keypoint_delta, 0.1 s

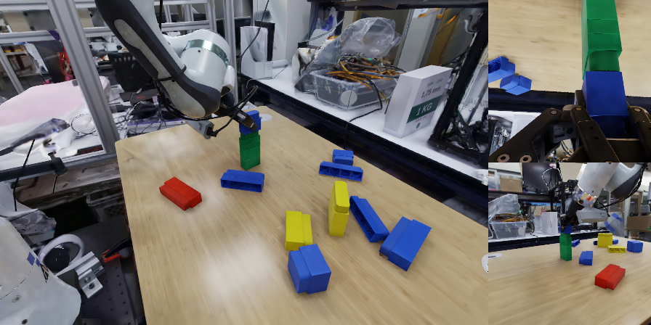R 4 318 689, 58 71 39, -56 0 83, 32. Camera 474, -2 55 83, 100 4 0

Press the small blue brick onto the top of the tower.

R499513502481501526516501474
